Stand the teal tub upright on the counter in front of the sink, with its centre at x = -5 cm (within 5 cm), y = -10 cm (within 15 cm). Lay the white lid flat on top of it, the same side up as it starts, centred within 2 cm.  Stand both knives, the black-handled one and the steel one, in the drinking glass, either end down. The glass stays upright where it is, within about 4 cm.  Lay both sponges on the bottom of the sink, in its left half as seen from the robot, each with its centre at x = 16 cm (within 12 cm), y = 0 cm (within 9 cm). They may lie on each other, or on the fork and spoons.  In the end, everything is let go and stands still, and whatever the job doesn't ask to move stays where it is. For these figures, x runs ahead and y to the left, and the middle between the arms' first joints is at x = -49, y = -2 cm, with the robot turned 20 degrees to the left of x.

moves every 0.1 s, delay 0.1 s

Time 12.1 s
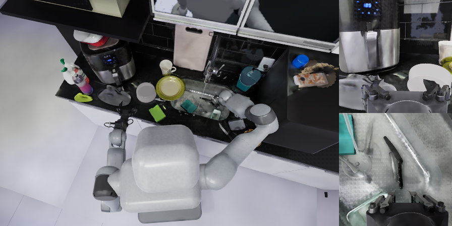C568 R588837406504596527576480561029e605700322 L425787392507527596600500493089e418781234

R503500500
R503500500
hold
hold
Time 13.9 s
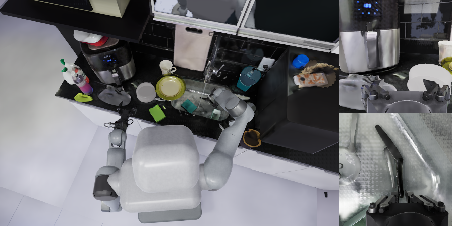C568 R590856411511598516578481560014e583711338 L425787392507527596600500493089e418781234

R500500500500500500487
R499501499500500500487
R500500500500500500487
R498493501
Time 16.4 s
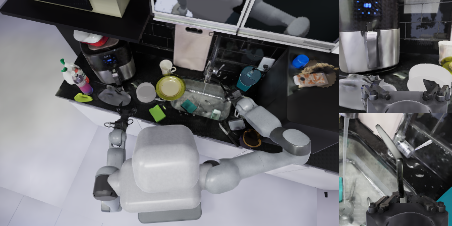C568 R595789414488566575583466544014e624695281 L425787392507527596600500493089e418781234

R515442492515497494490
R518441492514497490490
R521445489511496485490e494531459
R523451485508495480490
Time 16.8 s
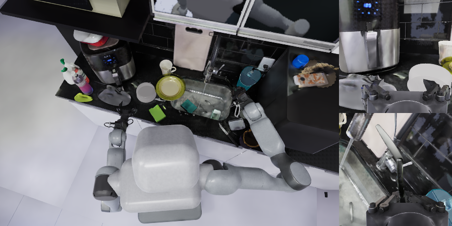C568 R601767410492554584571444543014e626715257 L425787392507527596600500493089e418781234

R523459483505494475490
R522464482503494473490
R521469483501495472490
R521472483501495471490
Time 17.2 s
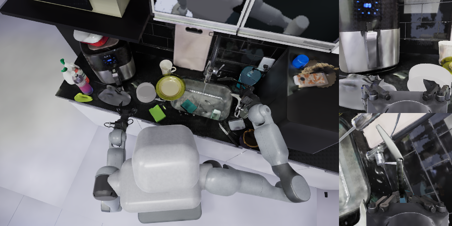C568 R610752404505551586540420545014e624717248 L425787392507527596600500493089e418781234

R519476483500494470490
R519480482499494469490
R519482482499494468490
R519485482499494469490
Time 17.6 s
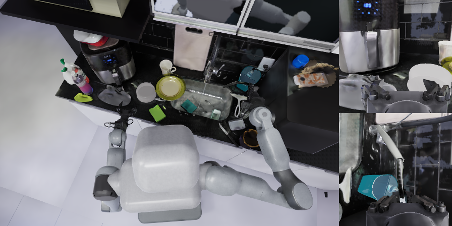C568 R617742397519546587495412548014e623714242 L425787392507527596600500493089e418781234

R519489481499495469490
R519491481499495468490
R517494480499494468490e494484474
R518495480499494469490e493482473
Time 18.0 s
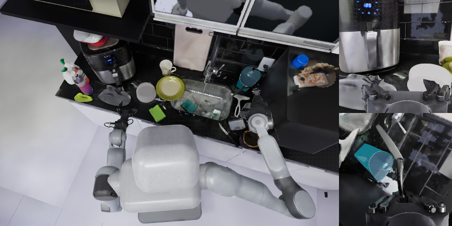C568 R624737392530536588456423547014e621711234 L425787392507527596600500493089e418781234

R519501479499494469490
R519502480499494469490
R516515482498496477490
R512523485499497485490
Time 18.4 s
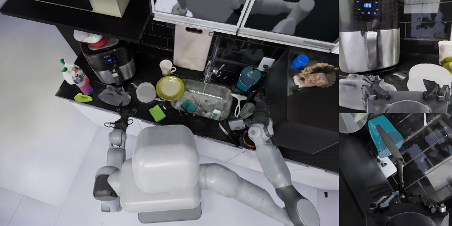C568 R630735385534521591423451541014e619705226 L425787392507527596600500493089e418781234

R507535489499499493490
R504543492
R499546495
R499545496
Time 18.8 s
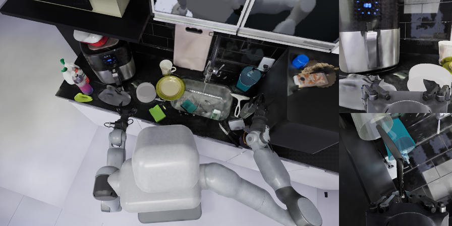C568 R632750381535518592418458539014e619703227 L425787392507527596600500493089e418781234

R499544496
R498542497
R498533498e501516506
R498524499e498520499
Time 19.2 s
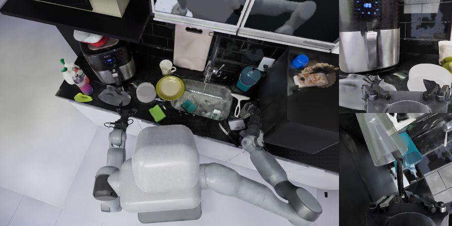C568 R631766380534520592418459539014e621704232 L425787392507527596600500493089e418781234

R502509500
R502501500
R501498500
hold
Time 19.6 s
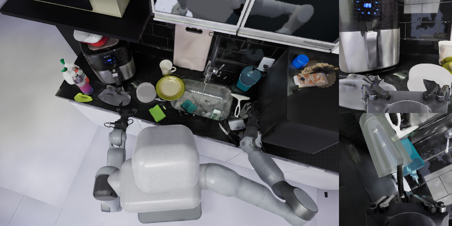C568 R631768380535519592418459540014e621708232 L425787392507527596600500493089e418781234

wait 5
R500499500500500500523
R500500500500500500523
R500500500500500500519
R501501500500500500505
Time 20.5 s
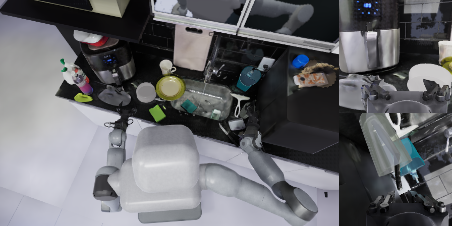C568 R631768380535519592418459540035e621708231 L425787392507527596600500493089e418781234

hold
hold
hold
R495498488
R491495476
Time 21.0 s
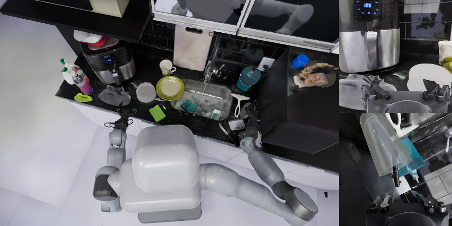C568 R630767379535519592418459539035e619707227 L425787392507527596600500493089e418781234

R486492458498499500500e474501447
R482489447497499499500e463497435
R482484441493497498500
R477486442488492497500
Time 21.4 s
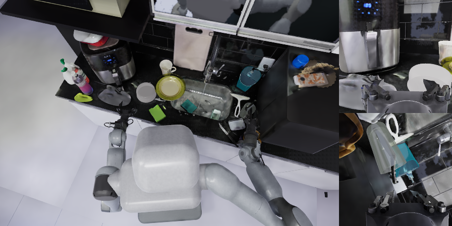C568 R621764361530524592415462537035e608702211 L425787392507527596600500493089e418781234

R479486448484489493500
R480489453480486491500
R480491464478483490500
R483495471477482489500
